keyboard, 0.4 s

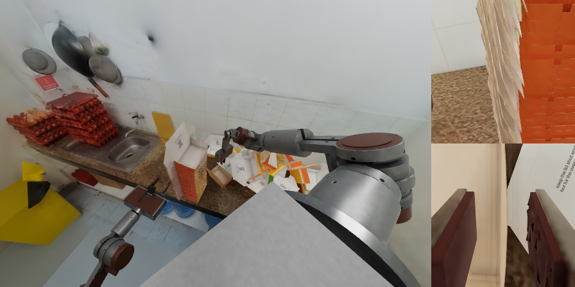R 64 900 732, -6 100 1, 73 4 68, 20. L -262 627 378, 35 17 92, 91 16 -37, 58. Base. Head -36 43. Camera 1029, 0 68 73, 100 -1 0

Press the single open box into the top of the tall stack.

R> a2 f20 w2 x1 L> d7 f2 w13 x2
